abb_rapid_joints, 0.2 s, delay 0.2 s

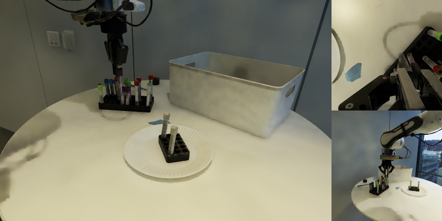R joints 4 -7 2 -120 -2 113 41, 515 42 147, 0 -2 -100, 57 82 -2, 17. Camera -57 -355 346, 83 34 -44, 39 -92 3
MoveAbsJ [3.7,-7.3,1.8,-119.7,-2.2,113.0,41.0], vmax, fine, tool0;
g_MoveTo 16.6;

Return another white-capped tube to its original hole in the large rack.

MoveAbsJ [5.3,-3.6,3.8,-116.9,-1.2,113.9,45.5], vmax, fine, tool0;
g_MoveTo 0.5;
